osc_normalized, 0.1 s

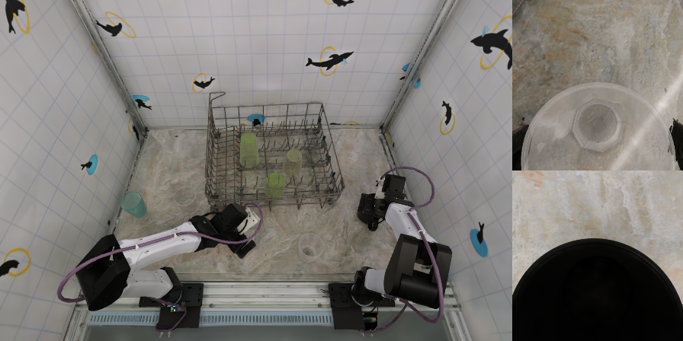R 288 -397 75, 47 -15 -87, -30 -95 0, 79. L 179 73 80, 30 -39 -87, -79 -62 1, 95. Camera -171 15 971, 57 2 -82, 0 -100 -2

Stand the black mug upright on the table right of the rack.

[0.000, 0.000, 0.000, 0.000, 0.000, 0.000, -0.58, 0.000, 0.000, 0.000, 0.000, 0.000, 0.000, -0.98]
